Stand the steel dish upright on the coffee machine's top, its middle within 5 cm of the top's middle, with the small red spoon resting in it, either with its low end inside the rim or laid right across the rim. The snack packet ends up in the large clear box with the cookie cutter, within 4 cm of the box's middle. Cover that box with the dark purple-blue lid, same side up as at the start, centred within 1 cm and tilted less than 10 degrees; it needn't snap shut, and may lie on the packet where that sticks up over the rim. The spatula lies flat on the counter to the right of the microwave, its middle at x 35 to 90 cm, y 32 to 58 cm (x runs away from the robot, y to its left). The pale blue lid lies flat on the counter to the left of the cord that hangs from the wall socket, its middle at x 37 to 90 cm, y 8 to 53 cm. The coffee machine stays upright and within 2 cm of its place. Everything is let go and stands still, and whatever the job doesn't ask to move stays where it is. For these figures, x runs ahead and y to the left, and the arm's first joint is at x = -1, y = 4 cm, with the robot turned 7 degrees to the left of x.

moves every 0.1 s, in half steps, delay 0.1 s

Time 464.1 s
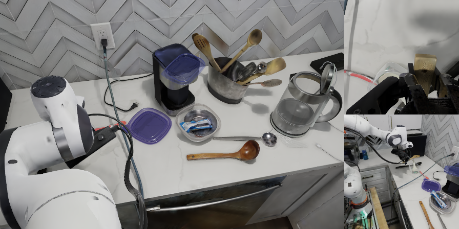C552 R428680350487598511428498431025e491590238

R411510482506524498490
R429506489508518497490
R426506489508520497490
R421506489508522497490
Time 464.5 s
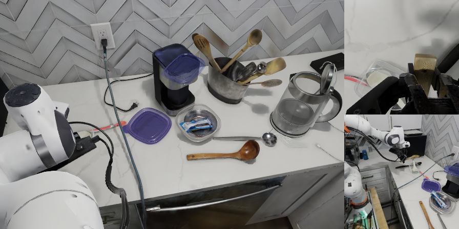C552 R418682347488599512422498438025e489590240

R412506486509524499490
R427504490509518499490
R424506490507518500490
R421506489507520500490
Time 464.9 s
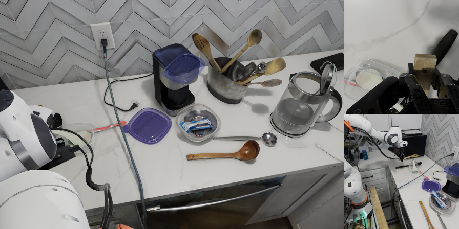C552 R406683344490599513415499448025e485590244

R409506486509524499490
R424506490509518499490
R420506488507518500490
R416508488507520500490
